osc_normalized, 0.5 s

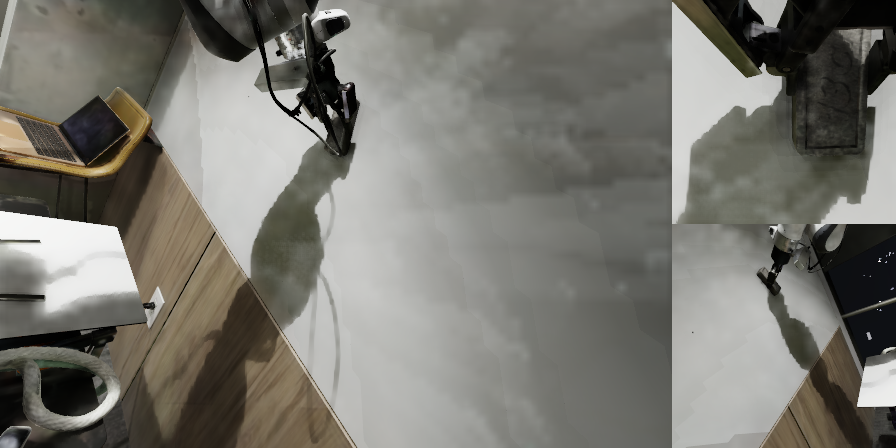R 656 -48 541, 86 -24 -45, -3 -91 41, 50. Camera 170 -483 513, 83 50 -24, 55 -63 55

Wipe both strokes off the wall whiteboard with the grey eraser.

[0.001, -0.112, 0.063, 0.000, 0.000, 0.000, 0.79]
